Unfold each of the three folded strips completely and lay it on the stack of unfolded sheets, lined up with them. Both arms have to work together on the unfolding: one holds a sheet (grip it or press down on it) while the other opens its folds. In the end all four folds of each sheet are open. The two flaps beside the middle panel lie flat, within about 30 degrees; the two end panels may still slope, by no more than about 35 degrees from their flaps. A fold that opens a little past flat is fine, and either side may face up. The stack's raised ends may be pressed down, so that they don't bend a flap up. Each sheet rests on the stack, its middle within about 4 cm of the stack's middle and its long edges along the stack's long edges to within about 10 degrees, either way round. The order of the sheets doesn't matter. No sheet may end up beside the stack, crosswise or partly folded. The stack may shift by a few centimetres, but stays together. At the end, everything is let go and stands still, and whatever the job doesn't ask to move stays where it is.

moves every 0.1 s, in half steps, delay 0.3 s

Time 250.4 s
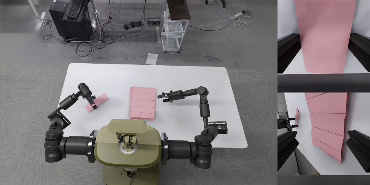C562 R551814396422562508561579497076e629782323 L404847395500600499565499424072e358776345

L500500500500500500508
hold
hold
hold
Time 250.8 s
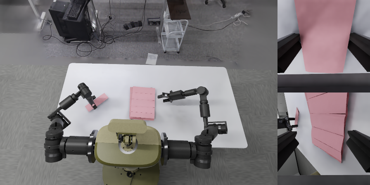C562 R551814396422562508561579497076e629782323 L404847395500600499565499424070e358776345

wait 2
L500488500
L500478500
L501472501
L500478500
L499478501
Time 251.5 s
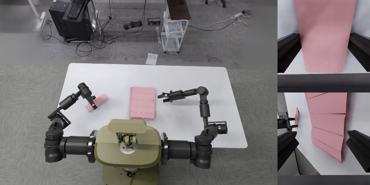C562 R551814396422562508561579497076e629782323 L404845394500600499565499424070e358775345

L499474501
L500472500
L500480500
L500492500
